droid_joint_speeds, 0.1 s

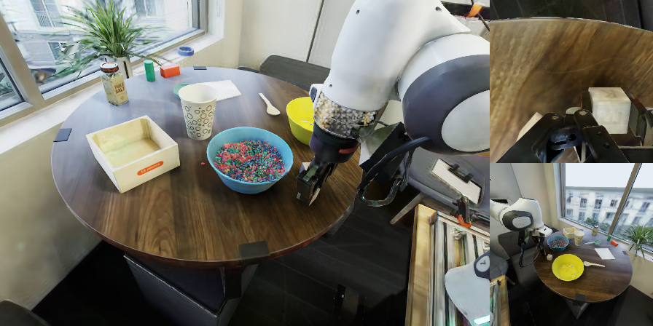R joints 6 -13 10 -143 3 131 24, 428 127 24, 1 0 -100, 19 98 1, 30. Camera 403 492 396, 32 -66 -68, -85 -51 9

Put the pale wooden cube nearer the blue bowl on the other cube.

[0.03, -0.17, -0.10, 0.22, -0.02, -0.38, -0.99, 1.00]
